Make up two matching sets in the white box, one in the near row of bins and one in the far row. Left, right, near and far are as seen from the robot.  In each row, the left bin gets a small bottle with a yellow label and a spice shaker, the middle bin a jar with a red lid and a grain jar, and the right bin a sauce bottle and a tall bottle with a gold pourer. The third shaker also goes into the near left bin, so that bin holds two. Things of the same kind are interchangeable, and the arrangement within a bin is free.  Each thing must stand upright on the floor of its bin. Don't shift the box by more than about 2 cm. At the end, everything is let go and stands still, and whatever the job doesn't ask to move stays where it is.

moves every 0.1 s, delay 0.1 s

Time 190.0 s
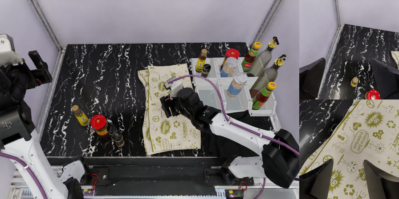C560 R511707363447551568578500562061 L406626352478520596598500522087

R440501453501488500500
R437498454501488501500
R432489456503487504500
R433480459503488506500
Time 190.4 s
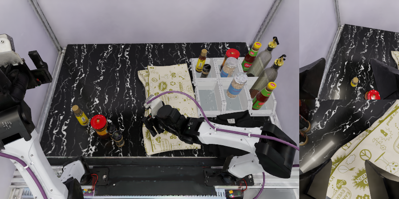C560 R493713344437556554565498576064 L406626352478520596598500522087

R435478461504489507500
R445479467503491506500
R453481471503493506500
R465481479502496505500
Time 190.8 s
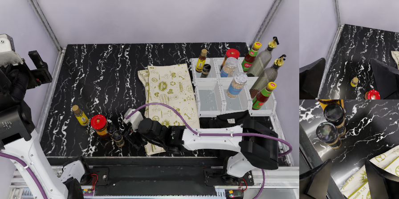C560 R475713330428555544551499586064 L406626352478520596598500522087

R472481484502498505500
R481481491502500505500
R487482497502501504500
R492484501502502504500
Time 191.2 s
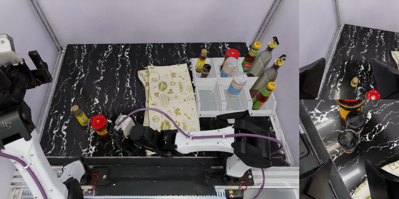C560 R468712325426554540547499588064 L406626352478520596598500522087

R492483502502502504500
R493484502502502504500
R493484501502502504500
R493485501501502503500
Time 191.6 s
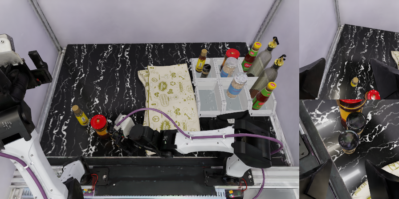C560 R468711325425553540547499588064 L406626352478520596598500522087

R495490500
R498495500
R502502499
R503505499
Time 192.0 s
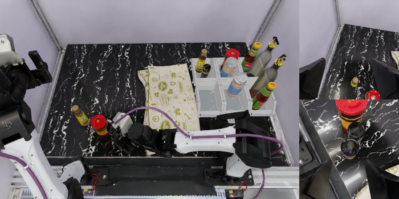C560 R465707326424549542548500588064 L406626352478520596598500522087

R503504499
R503504499
R503504499
R502504499
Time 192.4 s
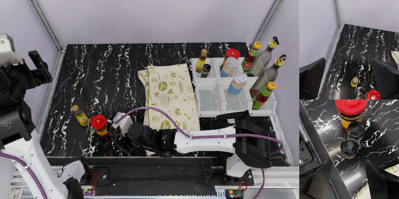C560 R466707326424550542548500587064 L406626352478520596598500522087

R502503499
R501502499
R501502499
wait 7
R496506503
R491511506
R485516510
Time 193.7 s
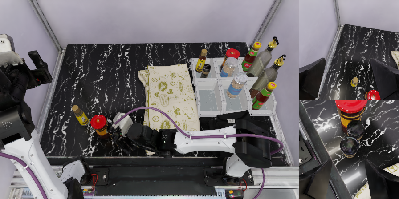C560 R466707325425551542548499587064 L406626352478520596598500522087

R479518514
R476511515501500503500
R474502515502499506500
R474491516502499508500
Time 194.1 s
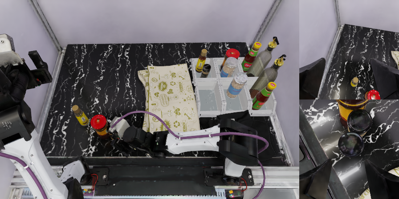C560 R464719326429557541548498588064 L406626352478520596598500522087

R476487515502499509500
R480484513502499508500
R484484510502499507500
R487484509502499506493
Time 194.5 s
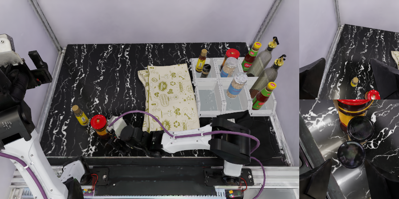C560 R461721328427555541549499587064 L406626352478520596598500522087

R487484509502499506493
R488485509502499505491
R488485509502499505495
R490487508502500505493
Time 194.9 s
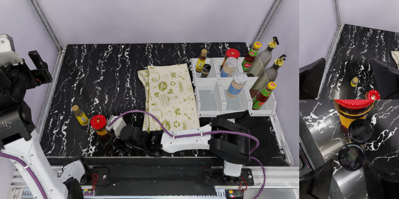C560 R459719328426554541548499588055 L406626352478520596598500522087

R494492505502500503495
R497498502501499501460
R499501500500499500460
R500502500500500499460
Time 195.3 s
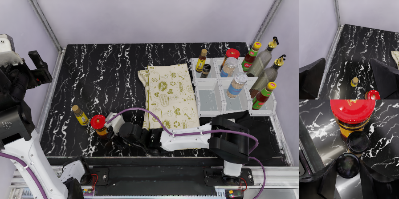C560 R457716330424550542548499588041 L406626352478520596598500522087

R500502499500500499460
R501502500500500499460
R504491501500500500490
R507480503
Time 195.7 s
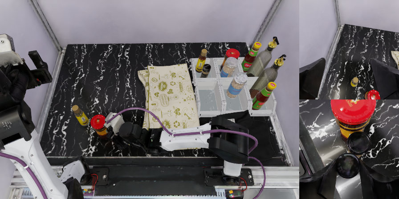C560 R457716330424550541548499588041 L406626352478520596598500522087

R513465506
R518451509
R526442514
R529437517502500504490
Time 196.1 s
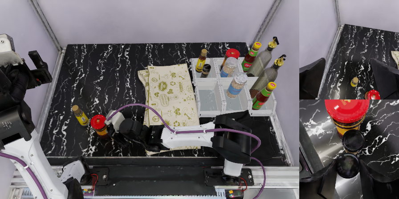C560 R459715332426554541548499588041 L406626352478520596598500522087

R527449515502500504490
R522466510
R516479504
R512485500
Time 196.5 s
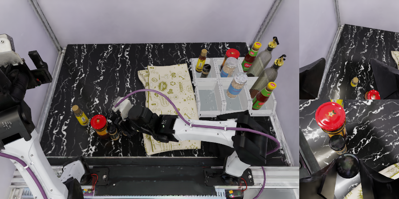C560 R466702338426551543549499587041 L406626352478520596598500522087

R512482500
R512479502501499503490
R512477503501499503490
R511479502501499503490
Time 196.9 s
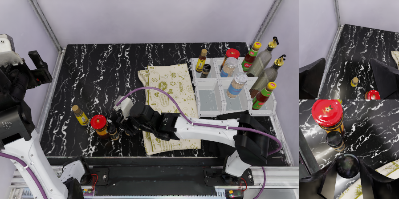C560 R468702339426553541548499588041 L406626352478520596598500522087

R509481500501499503490
R506482498501499503490
R505482497501500504490
R505481498502500504490
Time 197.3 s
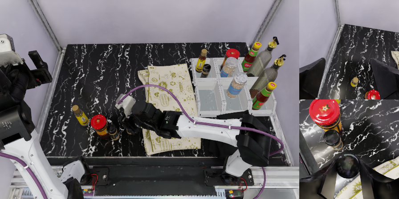C560 R470702340426554541548499588041 L406626352478520596598500522087

R504481498502500504490
R504483498502500504490
R503490499
hold
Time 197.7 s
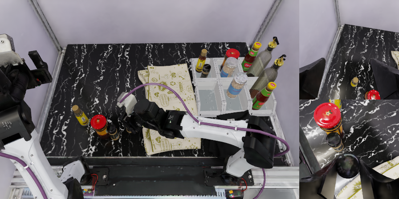C560 R471696340424550542548499588041 L406626352478520596598500522087

R500506500
R500508500
R500508500
R500508500
R500508500
R500507500
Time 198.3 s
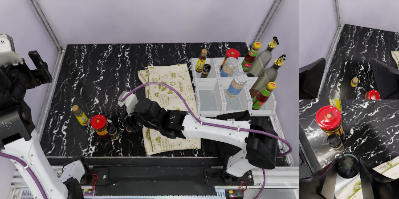C560 R471695340424549542548499588041 L406626352478520596598500522087

R500506500
R499505501
R499504501
R499503500
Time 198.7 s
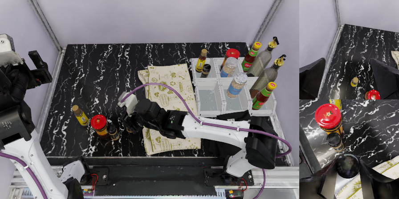C560 R471696340424550542548499588041 L406626352478520596598500522087

hold
hold
R500498501
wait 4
R506496503500503501490
R512494506500506501490
R524489512500512501490
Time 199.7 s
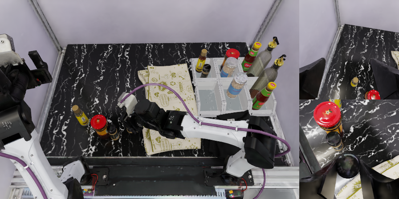C560 R471698340425551541548499588041 L406626352478520596598500522087

R535482519500517501490
R550474525500524502490
R561471529500529502490
R569475531500532501490
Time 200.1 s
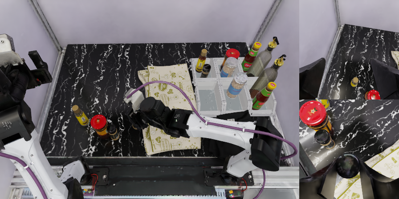C560 R479695345431551551559499581041 L406626352478520596598500522087

R573481532499534500490
R575488531498535499490
R575492530497536498490
R576494529497536498490
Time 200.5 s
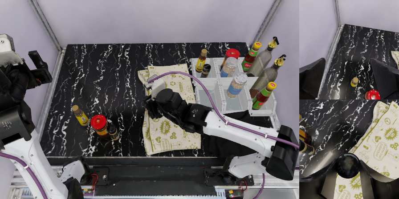C560 R498687355448548570580500560041 L406626352478520596598500522087

R576494529498536499490
R577493528498536499490
R576491527499536499490
R576490526499535499490
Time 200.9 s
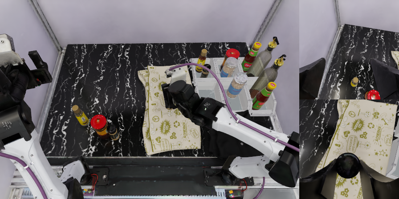C560 R518686365473550582595500531041 L406626352478520596598500522087

R574487526500535500490
R574483527501535501490
R573479529502535501490
R571484533502533500490
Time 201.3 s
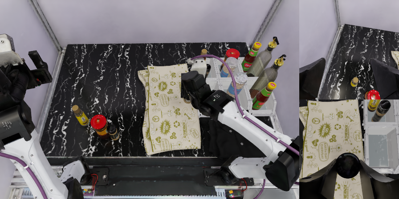C560 R536686373498552585600499503041 L406626352478520596598500522087

R570492536501532499490
R560504536500526499490
R550508536500521499490
R533508533502513500490
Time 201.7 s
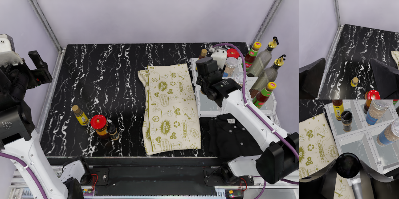C560 R559687385526553581596498470041 L406626352478520596598500522087

R521505533505508500490
R510509524506504501490
R504516516505502501490
R500527508503501501490
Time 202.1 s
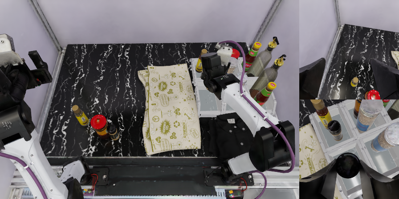C560 R566691393534552578592498462041 L406626352478520596598500522087

R499536504
R497537506
R494535508
R492529511
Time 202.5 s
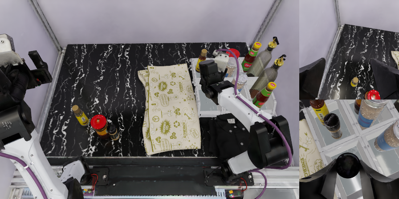C560 R566702394534552578592498462041 L406626352478520596598500522087

R491526511503501501490
R492519510503501501490
R492514508503501501490
R493509505503501500490
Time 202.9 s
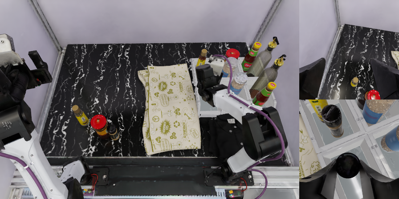C560 R565712397534552578592498462041 L406626352478520596598500522087

R494506504503501500490
R496504501
R498503500
R499502499
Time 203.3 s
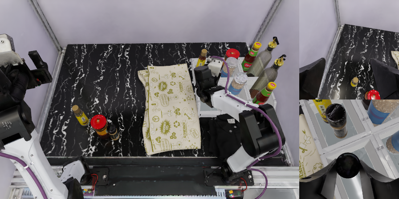C560 R563714398532551580593499463041 L406626352478520596598500522087

R499502498
R500502498
R500503498
R501503498
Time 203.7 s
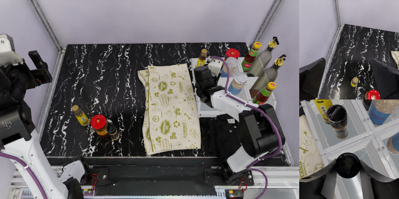C560 R563714398532550580593500463041 L406626352478520596598500522087

R502502498
R502501498
R502500499
hold
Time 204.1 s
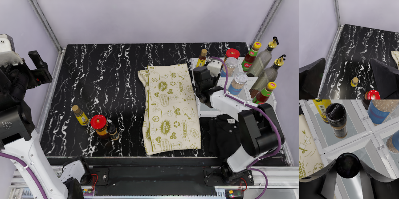C560 R563715398534550580592499461041 L406626352478520596598500522087

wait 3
R500505499
R500509499
R500509500
R499505501
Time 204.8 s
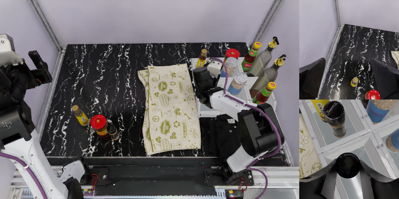C560 R564716398534550579592499461041 L406626352478520596598500522087

R499504501500500501519
R499504500499500501519
R499504500499500500518
R499504500
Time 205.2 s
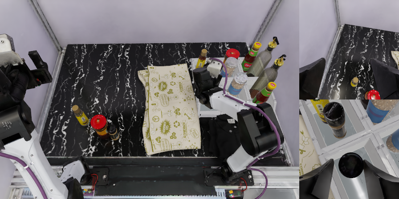C560 R564716398535549580592499460057 L406626352478520596598500522087

R499504500
R499502500
hold
R495493492
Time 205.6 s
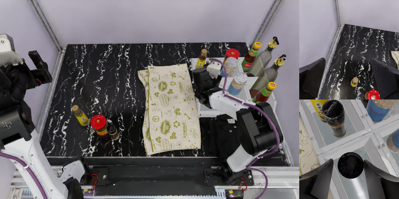C560 R563717398535550579592499460058 L406626352478520596598500522087

R492486483
R488482472
R488478463
R485479454500500501500
R485483449499500500500
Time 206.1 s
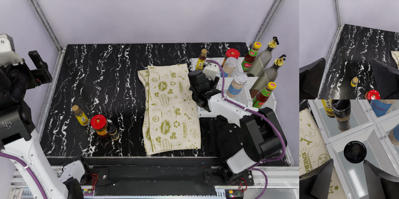C560 R558712392532549581593500463058 L406626352478520596598500522087

R475489446497494499500
R466492445497488498500
R456497449497480498500
R451499454497476497500
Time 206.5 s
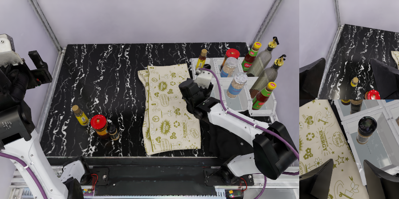C560 R545707378522549584596502474058 L406626352478520596598500522087

R450501462498473497500
R447502468498471497500
R445503470498468497500
R440500473499466499500
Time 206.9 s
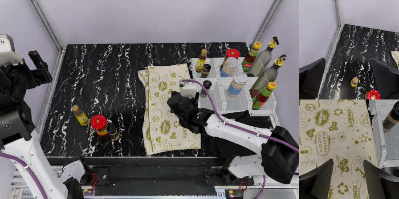C560 R529708366501549587600500499058 L406626352478520596598500522087

R436498473499464500500
R434499473499463500500
R432502473499462499505
R430501473500462499505
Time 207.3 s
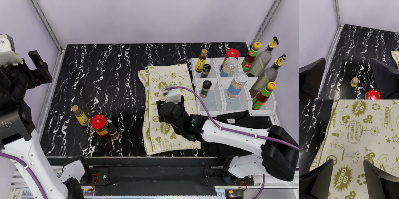C560 R513707359477550584596500527058 L406626352478520596598500522087

R427496473500461501500
R424488473501461503500
R421482472502460505500
R421481470502460505500
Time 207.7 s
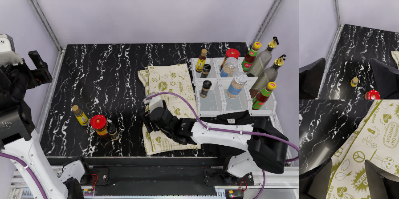C560 R496713351454554570582497557063 L406626352478520596598500522087

R425483469502461505500
R429484469501463505500
R438483471501467505500
R445482472501470505500
